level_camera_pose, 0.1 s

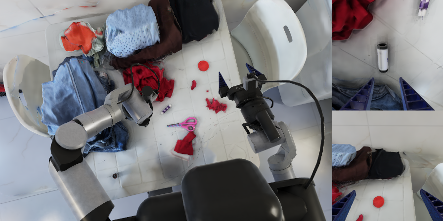R 243 996 300, -30 31 90, 95 1 31, 103. L -125 1186 143, -3 100 -4, 75 0 -66, 43. Camera 1248, 0 99 15, 100 0 0
R561749325470531590595501531103 L469796286497600496575500434043

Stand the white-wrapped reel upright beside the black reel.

L469798288493600493574500432043
